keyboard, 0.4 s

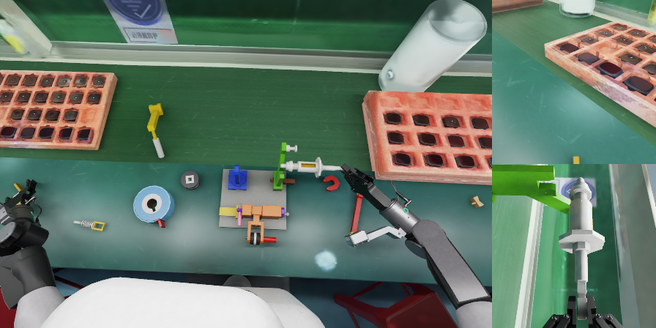R 269 669 219, -68 0 74, 1 -100 0, 10. L -729 814 191, -62 53 57, 68 0 73, 69. Camera 841, 0 94 33, 100 0 0

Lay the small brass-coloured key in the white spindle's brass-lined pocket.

R> x10 L> a1
